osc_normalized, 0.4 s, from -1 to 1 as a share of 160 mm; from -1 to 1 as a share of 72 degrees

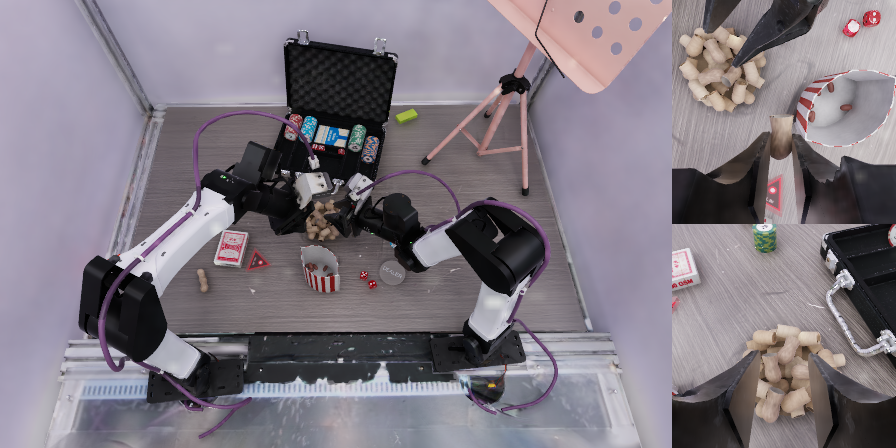R 339 -21 103, 60 78 -15, 79 -61 1, 37. L 279 50 166, 11 -66 -74, -98 -19 2, 18. Camera -154 18 955, 47 -4 -88, -10 -99 0

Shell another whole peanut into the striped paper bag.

[-0.043, -0.209, 0.030, -0.057, 0.053, -0.129, 0.16, 0.270, -0.140, -0.155, 0.004, 0.001, 0.062, 0.67]
